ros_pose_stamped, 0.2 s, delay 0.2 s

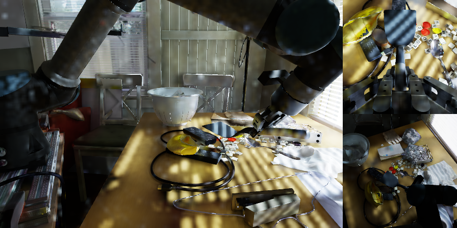R 627 -247 115, -6 59 -81, 99 12 1, 17. Camera 165 -668 322, 40 88 -27, 91 -41 0
pose: {position: {x: 0.6273, y: -0.2470, z: 0.1149}, orientation: {x: -0.629, y: -0.713, z: -0.210, w: 0.228}}
gripper: {position: 0.0175}

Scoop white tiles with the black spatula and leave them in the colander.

pose: {position: {x: 0.6294, y: -0.2692, z: 0.1425}, orientation: {x: -0.697, y: -0.694, z: -0.123, w: 0.133}}
gripper: {position: 0.0002}
